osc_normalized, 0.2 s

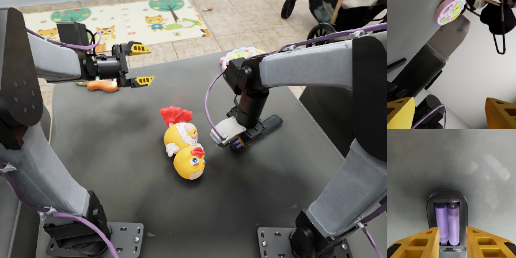R 271 -113 36, -2 -1 -100, 81 58 -2, 19. L 414 156 171, 46 -86 -24, 66 15 73, 59. Camera -70 26 551, 58 0 -81, 3 -100 2

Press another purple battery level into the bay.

[0.001, 0.003, 0.001, 0.000, 0.000, 0.000, 0.63, 0.000, 0.000, 0.000, 0.000, 0.000, 0.000, -0.29]
